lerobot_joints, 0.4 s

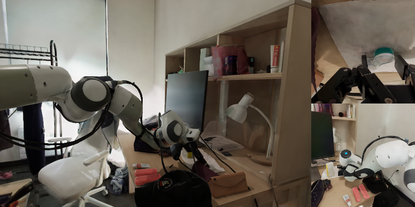R joints 16 81 -26 -50 -10 157 59, 886 9 19, 52 -33 -79, 53 85 -1, 49. Camera 243 -501 432, 54 83 -12, 84 -54 1
{"j1.pos": 16.5, "j2.pos": 81.1, "j3.pos": -25.8, "j4.pos": -49.9, "j5.pos": -9.6, "j6.pos": 156.9, "j7.pos": 58.9, "grip.pos": 55}

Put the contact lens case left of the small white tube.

{"j1.pos": 17.6, "j2.pos": 80.3, "j3.pos": -26.5, "j4.pos": -52.1, "j5.pos": -9.9, "j6.pos": 158.3, "j7.pos": 60.1, "grip.pos": 50}
